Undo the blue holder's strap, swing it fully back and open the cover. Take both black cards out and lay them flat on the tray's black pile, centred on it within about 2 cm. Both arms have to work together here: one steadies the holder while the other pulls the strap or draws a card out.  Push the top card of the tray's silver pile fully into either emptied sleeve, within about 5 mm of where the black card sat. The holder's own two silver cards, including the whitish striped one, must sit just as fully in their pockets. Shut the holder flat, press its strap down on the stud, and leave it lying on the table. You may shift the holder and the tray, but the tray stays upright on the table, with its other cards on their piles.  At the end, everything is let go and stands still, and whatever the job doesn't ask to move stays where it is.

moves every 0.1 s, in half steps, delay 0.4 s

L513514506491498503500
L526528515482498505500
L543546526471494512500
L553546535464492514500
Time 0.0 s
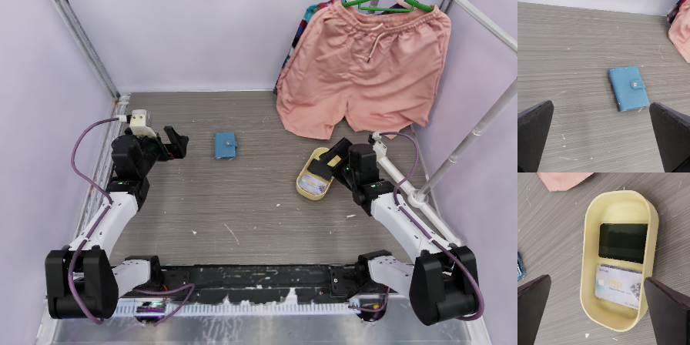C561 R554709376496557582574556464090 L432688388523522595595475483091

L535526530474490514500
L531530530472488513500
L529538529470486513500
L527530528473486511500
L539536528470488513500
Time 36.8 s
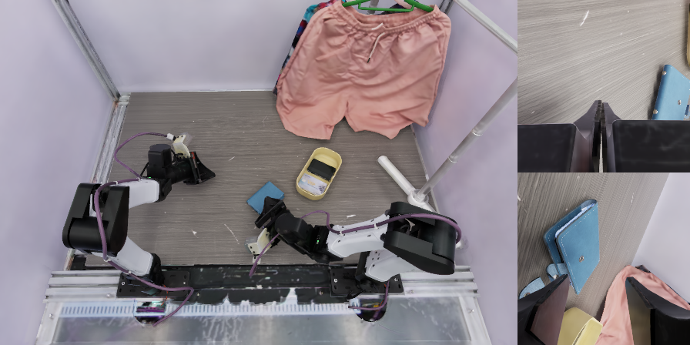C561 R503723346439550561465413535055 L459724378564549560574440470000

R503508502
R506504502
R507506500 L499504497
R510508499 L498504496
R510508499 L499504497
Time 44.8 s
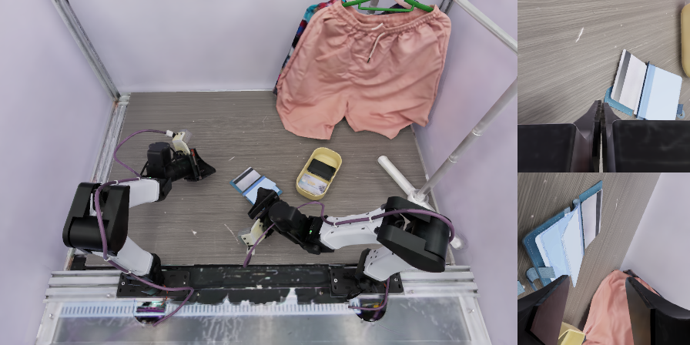C561 R498720352438549561463413533056 L459722381565544562573441466000

R513532494
R514524493
R514514493
R513508494498504506500
R514510493
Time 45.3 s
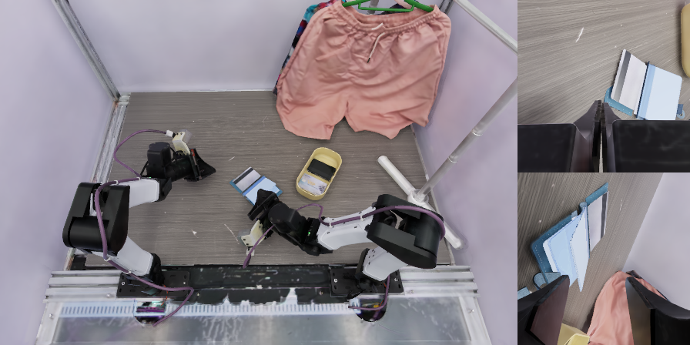C561 R498723352438549561463413533056 L459722381565544562573441466000

R514512493
R514512493
R508506496
hold
hold
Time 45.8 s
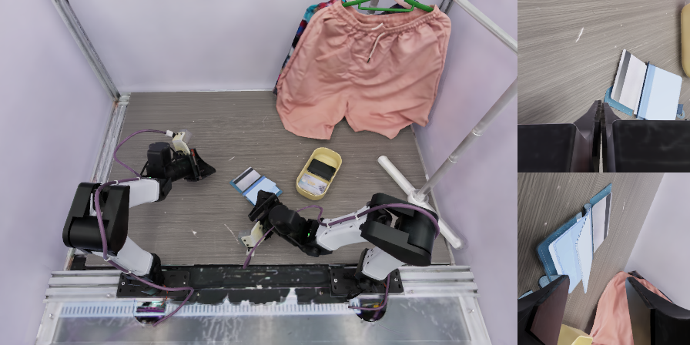C561 R499724352438549562464413533056 L459722381565544562573441466000

hold
hold
hold
R493504507
R484508516
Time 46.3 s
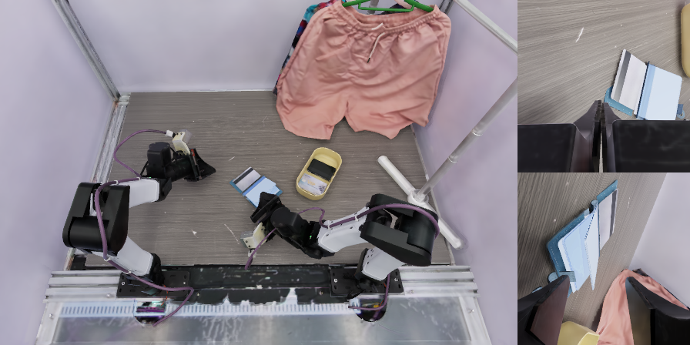C561 R500725351438548562466412534056 L459722381565544562573441466000

R476508525
R467500531500500500500
R457482539
R451472542504498508500
R452478540504496505500
R456484538
R461474541
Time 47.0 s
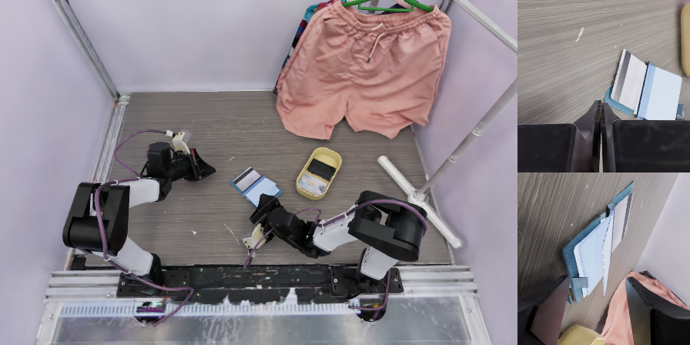C561 R499729353441551562464414536056 L459722381565544562573441466000

R466462544503496502500
R471456551503494502500
R476456554503494499500
R474462557501494498500
R470466557502492497500
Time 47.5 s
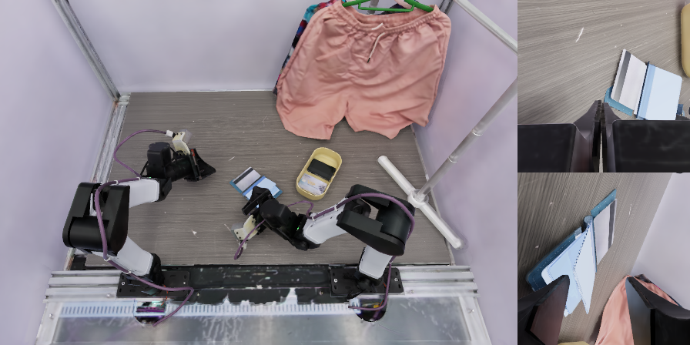C561 R493727359440549563467413536056 L459722381565544562573441466000

R461476556502492497500
R460490550501492496500
R467500536499492494500
R470502531499492494500
R470500528501492496500
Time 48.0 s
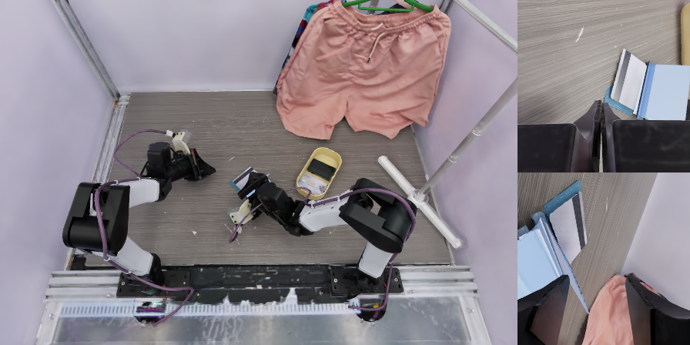C561 R491721368440547565469412536056 L459722381565544562573441466000

R470498531501492498500
R471498529501494498500
R477494523501494498500
R477492523503494499500
R477492523503494499500
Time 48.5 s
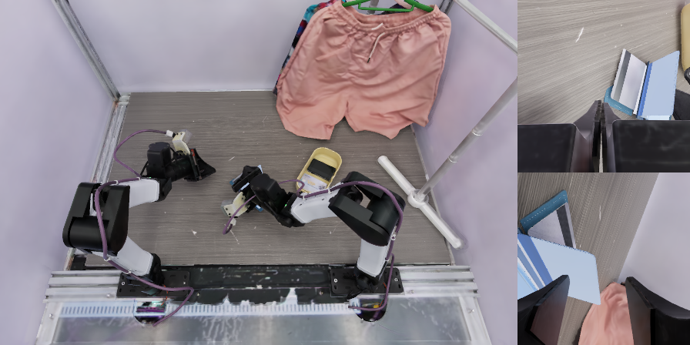C561 R486723374440549564467413536056 L459722381565544562573441466000

R476496525503494499500
R476496525
R478490522504494501500
R480484520503494502500
R482480519503494502500
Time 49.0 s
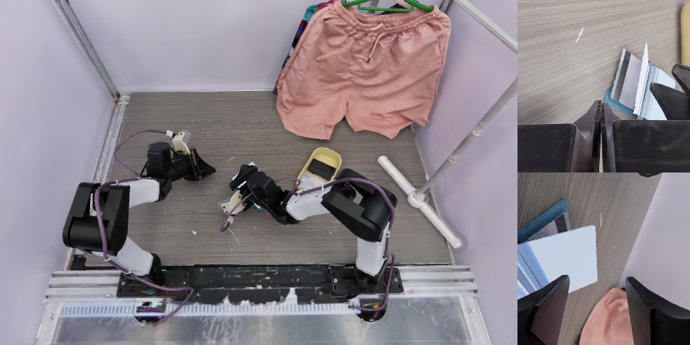C561 R484725376441550563466413537056 L459722381565544562573441466000

R482478519505496503500
R483480518503496502500
R484482516504496501500
R487484513
R493494507
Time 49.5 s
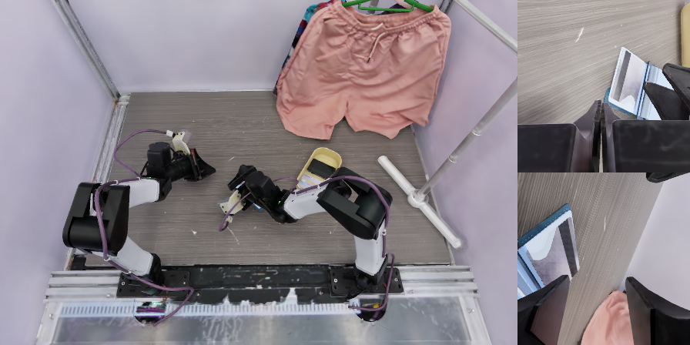C561 R483726377441551563466414537056 L459722381565544562573441466000

R500504500
R502508497
R501506498
hold
hold
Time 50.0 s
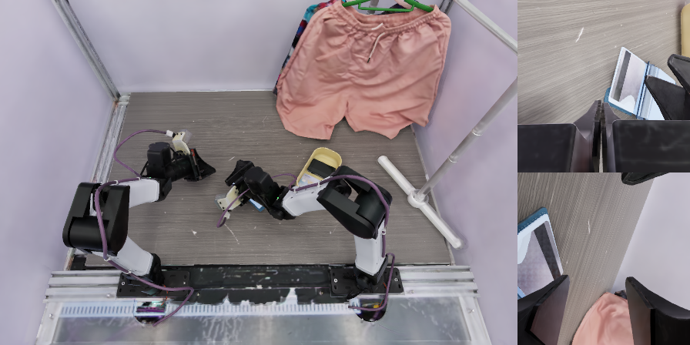C561 R481723379439548563466412534056 L459722381565544562573441466000

hold
hold
hold
R515482488499500502506
R530466477501500503506
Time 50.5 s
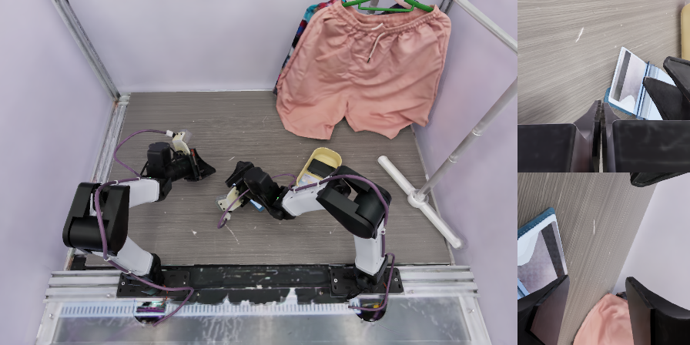C561 R481724379440550562465413535056 L459722381565544562573441466000

R554456462501500503507
R576448447
R576456447
R579478449
R584502450
R588518450
R586518449 L523498494
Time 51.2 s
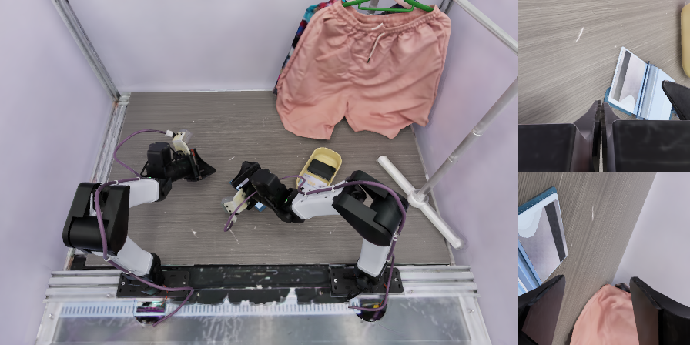C561 R489717373439548563466412534063 L459722381565544562573441466000

R583510452 L548498486
R562516462 L568498480
R542520473 L583496480
R523524484 L569490490506494502500
R515530488 L565488495508490503500
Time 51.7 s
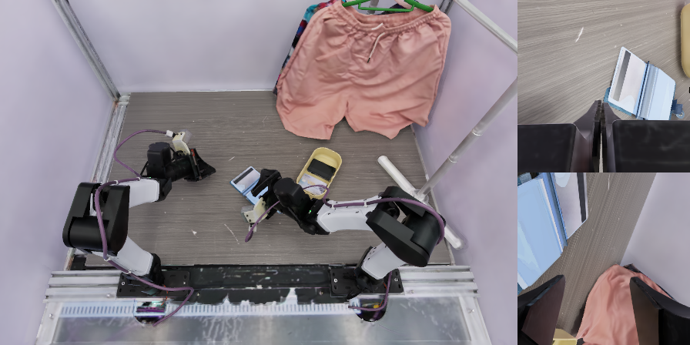C561 R502718366440549563466413535063 L460722380565544562573441466000

R510534492 L562490498508488503500
R507532493 L541494503506488502500
R507520493 L535502502506486502500
R507506493 L527508503504486501500
R510502492 L519510503504486501500
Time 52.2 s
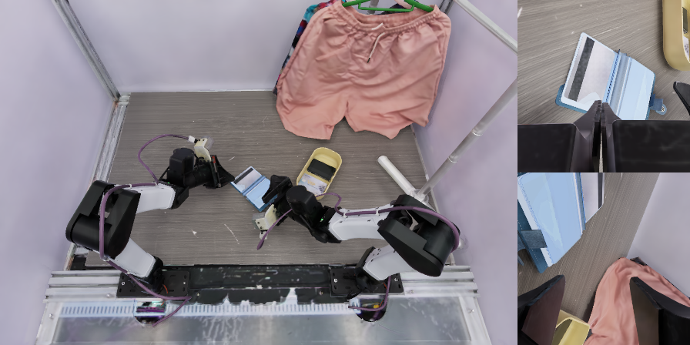C561 R509722363439549562466413535063 L478723373568545557571441462000

R511506491 L523510498504490501500
R512510489 L515506503507490500500
R510508492 L516506506507490500500
R505500496 L514504504507492500500
R500494500 L511502505507492500500
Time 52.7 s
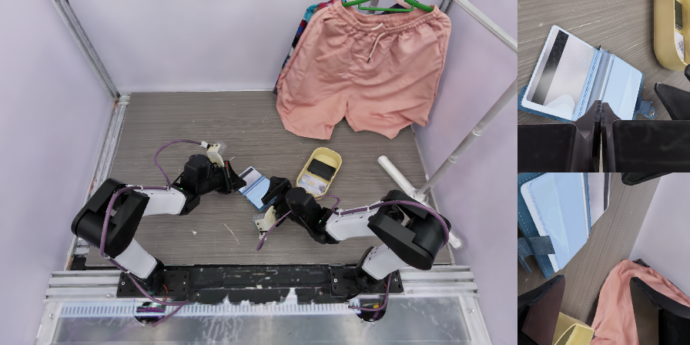C561 R508723363439549563466413535063 L485725370568546557571441463000

R499494502 L508500506507492500500
R500496500 L508500506507492500500
L511502505504492501500
L508502506504492501500
L504500508504492501500
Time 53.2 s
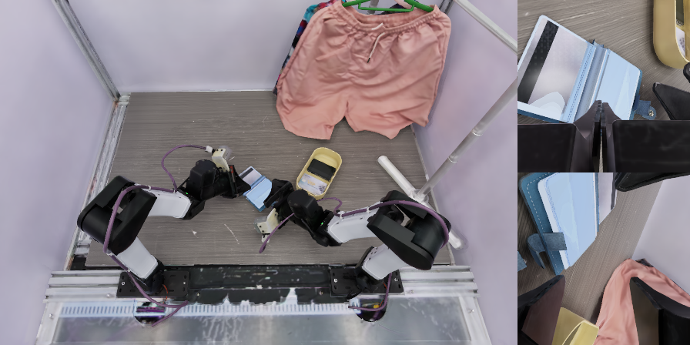C561 R510725362439549562466413535063 L489727368567546558572441463000

L499496512507492500500
L498494513507492500500
L498496511506492502500
L498496511504492501500
L499496509504494501500
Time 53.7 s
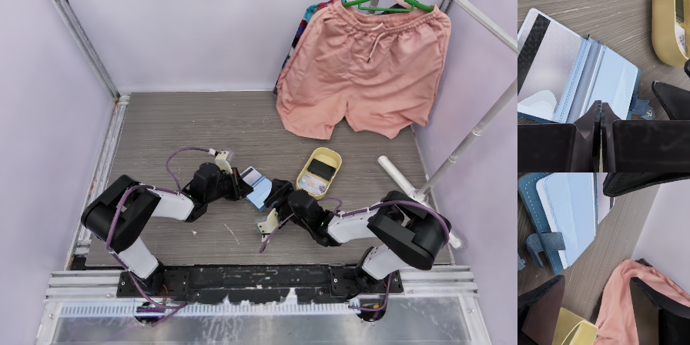C561 R510725362439549562466413535064 L491728367567546558572441464000

L497496508
L499498504
hold
hold
hold
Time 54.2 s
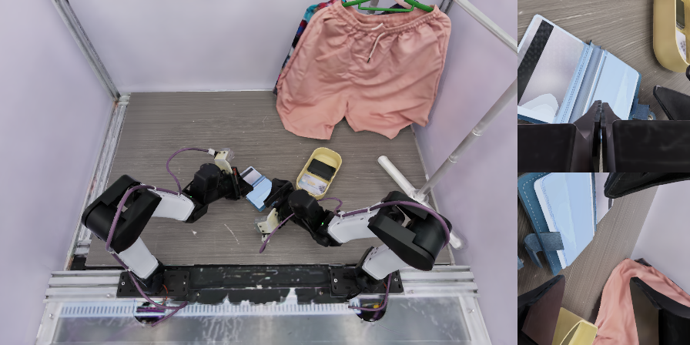C561 R510724362439548562466412535064 L490728368565544561573442464000

hold
R501504503 L501510498
R501508503 L501518498
R501512506 L501524498
R500516507 L503524499
R499516504 L503508502
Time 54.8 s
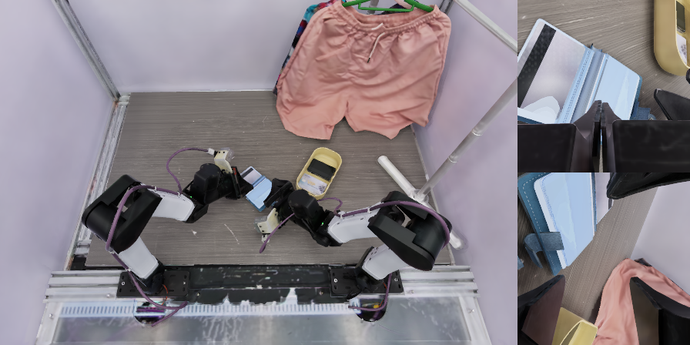C561 R510724362439548563466412535064 L490728368565544562573442465000

R499518504 L505504503
R498516503 L505504503
R497516505 L506508502
R498516503 L504514501
R497514501 L503516499
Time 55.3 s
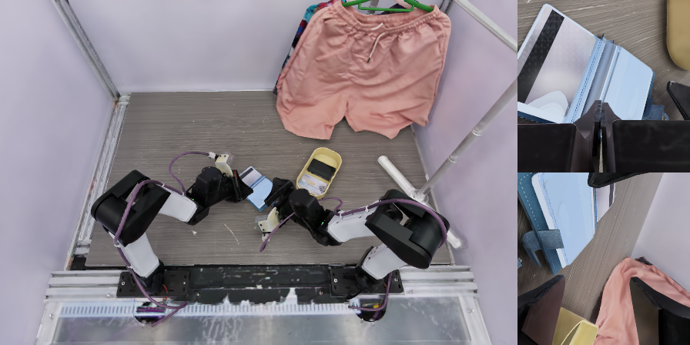C561 R510725363439548563467412535064 L490733368564545562574442465000

R497510501 L502516497
R497512501 L502514494
R498512499 L500512493
R498512499 L500512493
R498506499 L499512490495502504500
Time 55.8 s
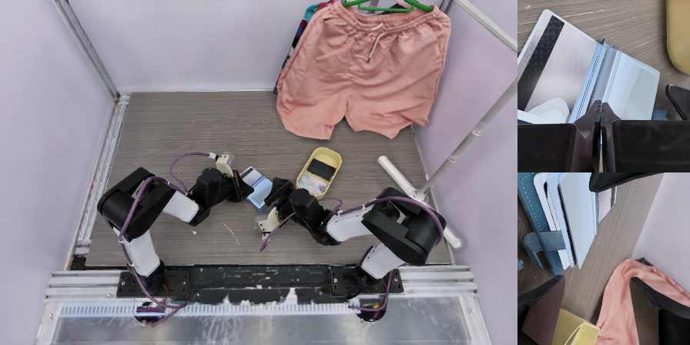C561 R510726363439548563467412534064 L491734369565543563573442464000

L498512492495502504500
L498512492495502504500
L498512492
L497512493
L497512493
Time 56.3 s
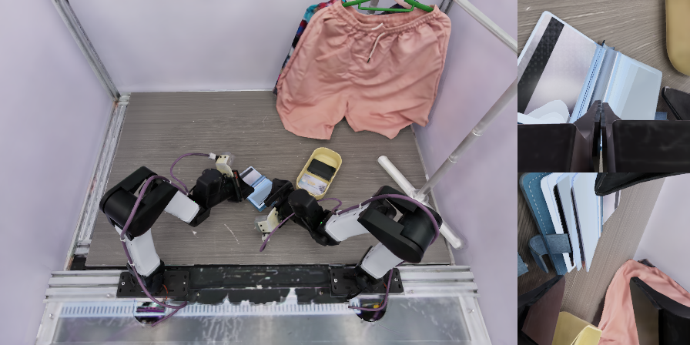C561 R510727363439549563466413535064 L491734369565542563573442464000

L497512493
L499510494
L499510494
L499510494
L499510494
L499510494
L499510494
L499508494
L498506496
L499506497
L498506496
L498506496
L499506494
L499506494
L498506496
L498506496
L499504497
L499504497
R499502504 L499504497
R494504508 L499504497
R492504512 L499504497
R487500516 L499504497
R481488521 L499504497
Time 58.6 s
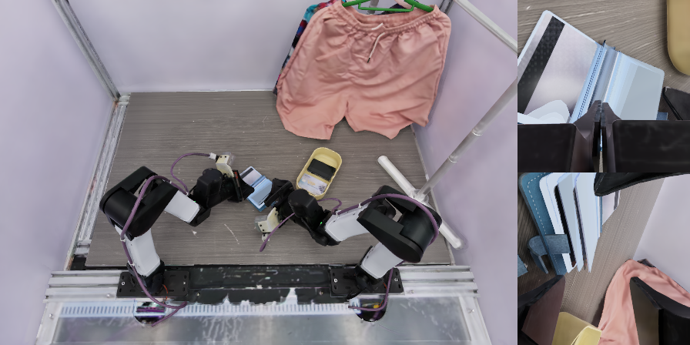C561 R510727363439548563466413535064 L491734369565543563573442464000

R475478527504500505500 L499504497
R474478528504500505500 L498504496
R473478530 L499504497
R477478528 L499504497
R478478529 L499504497
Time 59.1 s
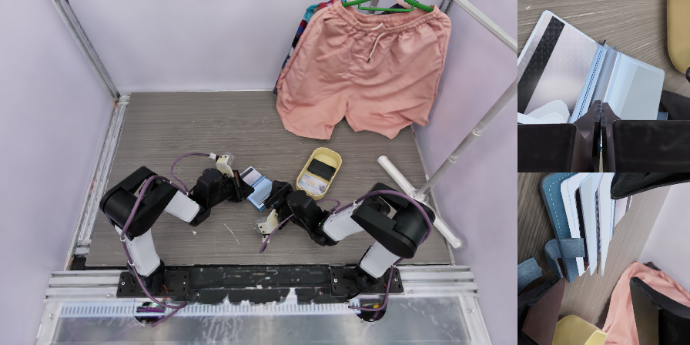C561 R510730363440551561464414536064 L491734369565543563573442464000

R478476529 L499504497
R478476529 L499504497
R482480524 L499504497
R487482520 L499504497
R488482518 L499504497
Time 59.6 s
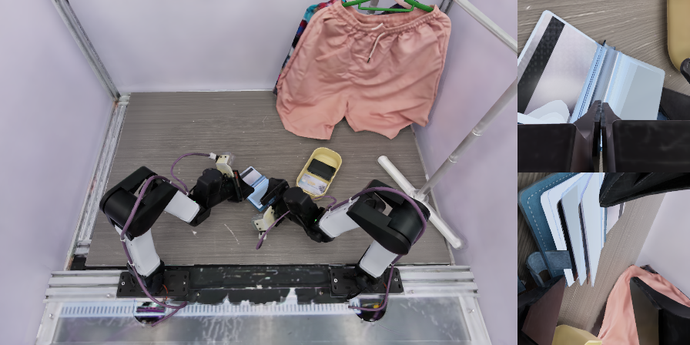C561 R507729366439550561464414535064 L491734369565543563573442464000

R489480517 L499504497
R489480517 L499504497
R488480518 L498504496
R489480517 L499504497
R491484513 L499504497
R496488507 L499504497
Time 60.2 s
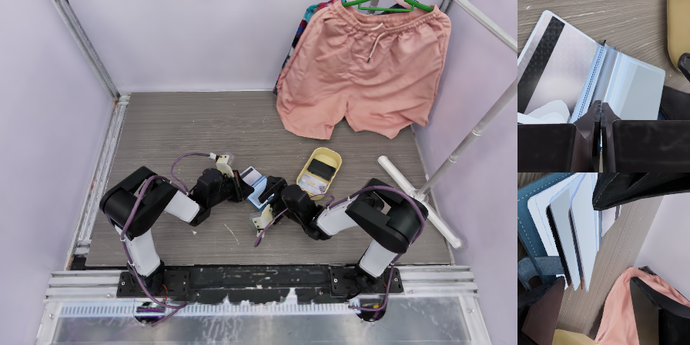C561 R506729367439551561464414536064 L491734369565543563573442464000

R497494501 L499504497
L499504497
L499504497
L499502497
L497480493
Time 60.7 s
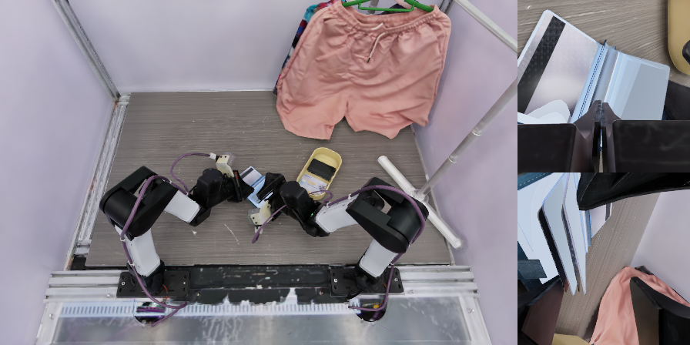C561 R505727369439550562465413535064 L491734369565543563573442465000

L494458491
L484432487
L478408486
L487412498508500491500
L471412507516498487500
L451422513520496484500
L439424512522494486500
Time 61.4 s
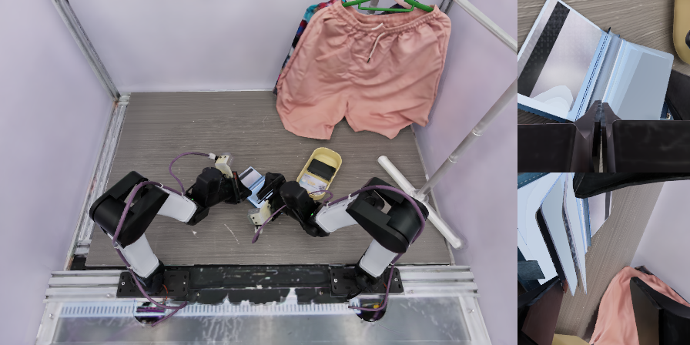C561 R505727369439549562465413535064 L489734365562551559576444468000

R490486501 L439416541527494482500
R477474502 L451412566532496481500
R462464503 L465428589531498482500
R452458504 L479436601532500485500
R452466507 L497434602534502484500
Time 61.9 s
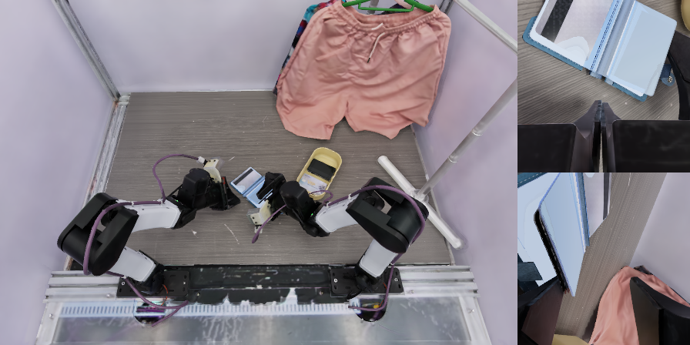C561 R505727369439549562466413535064 L478730357561557554578444472000

R456480512497504498500 L507422605538502482500
R461498519493506496500 L510412593543500483500
R465514524492506494500 L511408584543498483500
R479532517490506493500 L511408577544496484500
R487540516488506492500 L510408576544496484500
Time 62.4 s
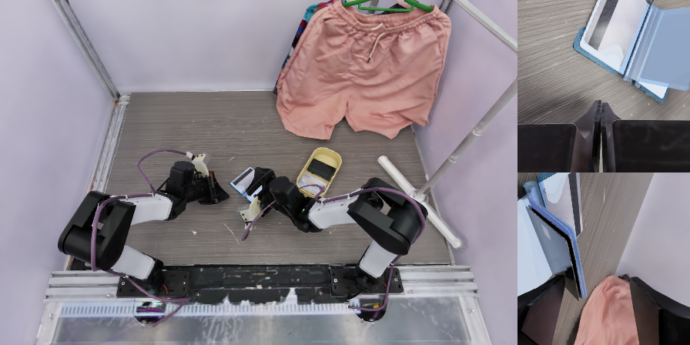C561 R495719370436546562466411531064 L471733363561560552578442476000

R490536515490506493500 L510408576544496484500
R487530520492506494500 L510410576544496484500
R488526518493506496500 L509412573543496486500
R497526512493506496500 L510422562538496487500
R499528509493506496500 L511438545531498489500
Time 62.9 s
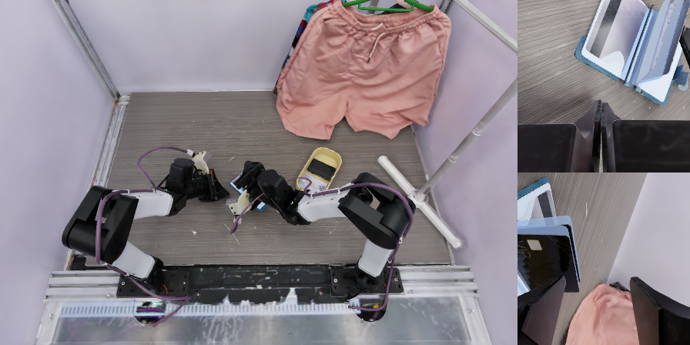C561 R488718374436546562466411531064 L471733364563559551576441475000

R498528511493506496500 L509452533526498491500
R496528514493506496500 L508466524519498493500
R494526516495506497500 L505476518513498494500
R498522511494504498500 L502484511509500497500
R502520508494504498500 L501490506
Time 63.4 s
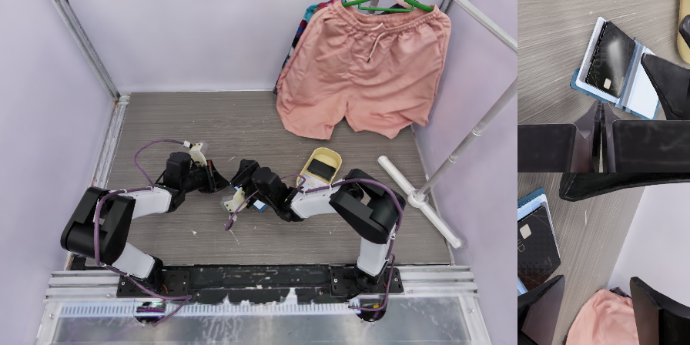C561 R485720377437547562466412532064 L471725371564550558575441469000

R504516505494504498500
R504514505496504499500
R504516505494504498500 L499504497
R504516505494504498500 L499506497
R504514505496504499500 L499506497
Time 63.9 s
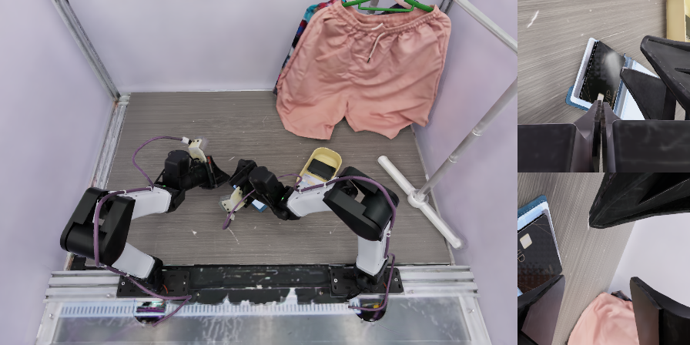C561 R483721378437547561465412532064 L472721374565544562573442464000

R507512504497504498500 L499506497
R506510502 L499506497
R506506502 L499506497
R504504501 L499506497
L499506497
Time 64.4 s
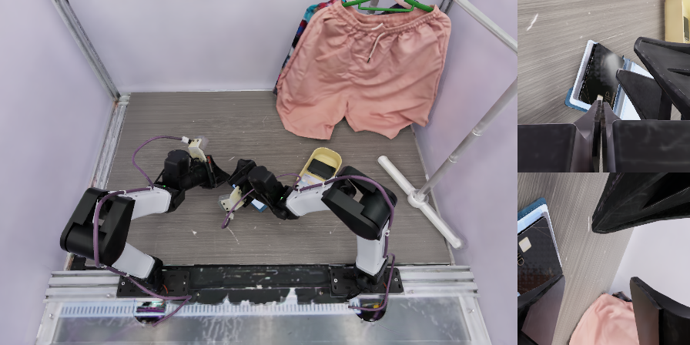C561 R483722378437548561465412533064 L472721374565543562573442464000

L499506497
L499506497
L499506497
L499506497
R514504483497500498481 L499504497
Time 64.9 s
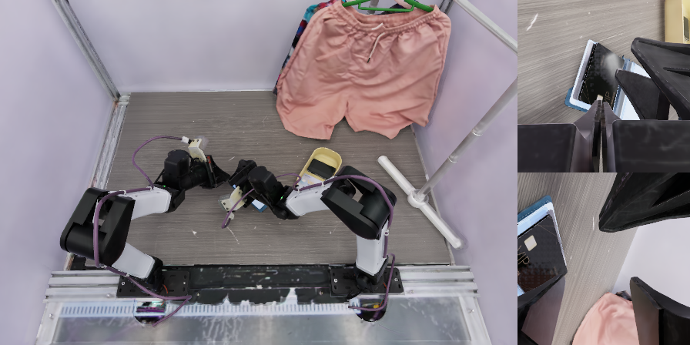C561 R483723378438549561465413534064 L472721374565543562573442464000

R528510466495500497481 L499504497
R540516450494498494464 L499504497
R551518433493498493477 L499504497
R537516445495498497483 L516510513
R515512459 L529516524497498501500
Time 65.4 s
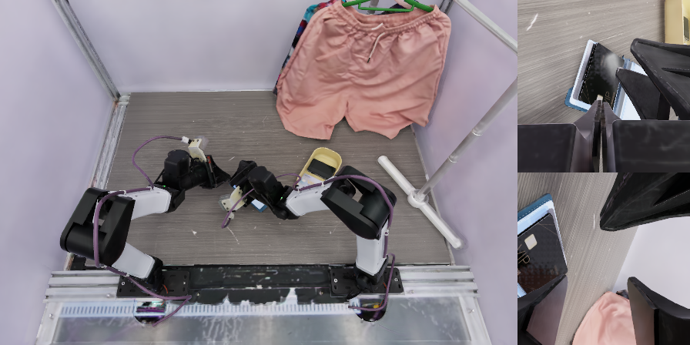C561 R484724378439549562465413535053 L472721374565543562573442464000

R502512472 L537516532
R500516478 L538506540
R501520481 L533494541509494497500
R501526481 L527492542511494498500
R502526479 L523494537511494498500
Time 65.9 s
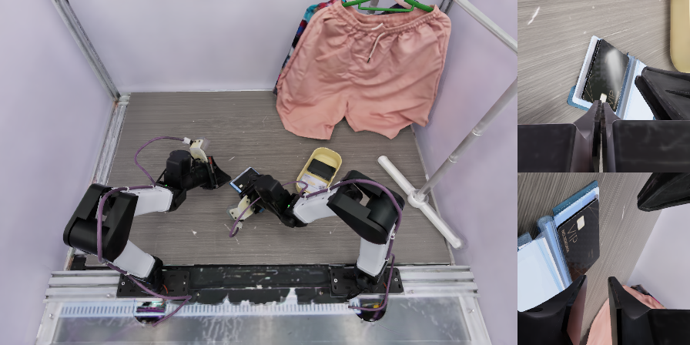C561 R490728372441554560462416539023 L474726375565548559574441467000

R502520482 L519490532511494498500
R502514482 L514490529509494497500
R505512482 L511492527509494497500
R505512482 L512496525508494498500
R505512482 L512500525508496498500
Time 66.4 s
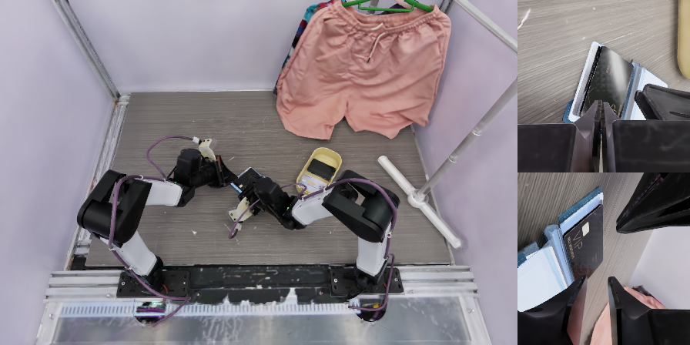C561 R489730372441554560462416538023 L477729378565548559574441467000

R505514482 L512496522508496498500
R504512483 L512490522509496497500
R501504491 L510484521509496497500
L510480521509496497500
L509484518508496498500
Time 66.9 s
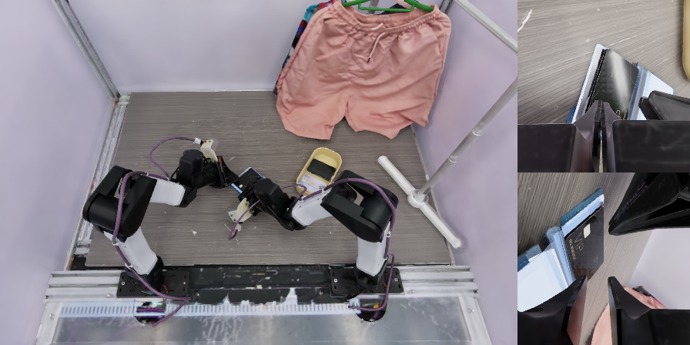C561 R490731371441553560463415538023 L478731379564548560574441467000

L508486517508496498500
L509486516506496499500
L504490512
L503494507
hold
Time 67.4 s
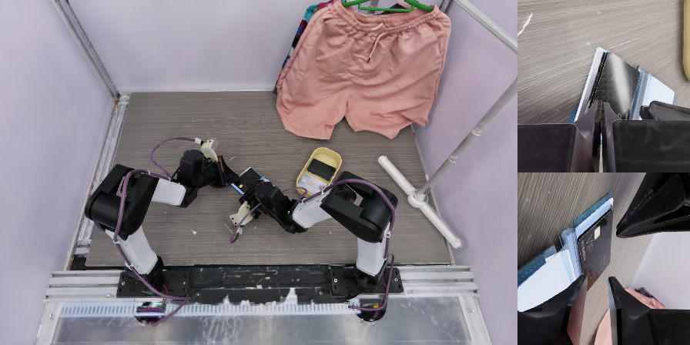C561 R490732369440554560462416538023 L479731380564546561574441467000

hold
hold
hold
hold
hold
